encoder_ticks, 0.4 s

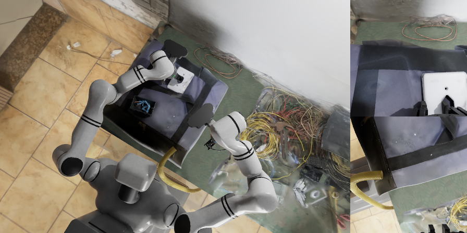R joints 90 51 -120 -77 -66 -115 169, 301 -176 515, -1 0 -100, 94 -35 -1, 17. L joints -96 -86 133 34 95 84 -211, 513 95 380, 26 -2 -97, -7 -100 1, 29. Camera 124 -112 1520, 19 11 -98, 46 -89 -1
3068,2623,681,1172,1292,745,3972,17,951,1071,3562,2432,3127,3003,-347,29

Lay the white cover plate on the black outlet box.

3068,2623,681,1172,1292,745,3972,18,942,1104,3553,2468,3120,3026,-367,21
